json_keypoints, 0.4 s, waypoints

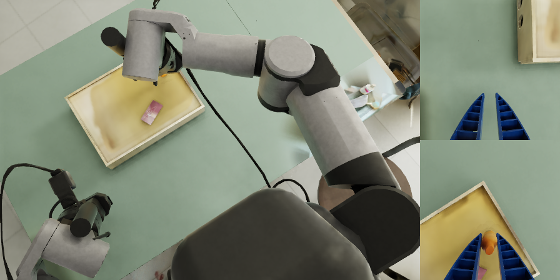R 522 -108 120, 24 -13 -96, -50 -86 -1, 23. L 325 229 90, 37 0 -93, 0 -100 0, 17. Camera 153 -23 983, 16 -10 -98, -54 -84 0
{"right": {"points": [493.0, -92.5, 235.9, 532.6, -89.9, 120.6, 511.1, -127.0, 120.4]}, "left": {"points": [280.8, 228.9, 201.9, 324.9, 210.2, 90.3, 324.8, 247.7, 90.3]}}

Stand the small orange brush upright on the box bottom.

{"right": {"points": [499.4, -81.1, 213.7, 533.1, -88.6, 98.3, 523.1, -105.9, 98.2]}, "left": {"points": [280.8, 228.8, 201.5, 325.1, 209.9, 90.0, 325.0, 247.5, 90.0]}}
